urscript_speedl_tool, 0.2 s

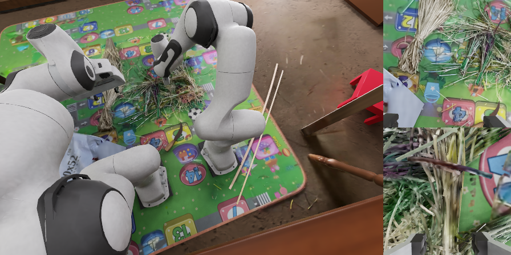R -171 806 686, 1 100 -2, -15 2 99, 47. L -363 526 360, 0 100 4, 91 -2 41, 78. Camera 860, 0 93 37, 100 0 0

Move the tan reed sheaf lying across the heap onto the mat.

speedl(in_tool([0.002, -0.001, 0.023, 0.01, 0.02, 0.00]), a=5) # right
rq_move(96) # right
speedl(in_tool([0.000, 0.000, 0.000, 0.00, 0.00, 0.00]), a=5) # left
rq_move(0) # left
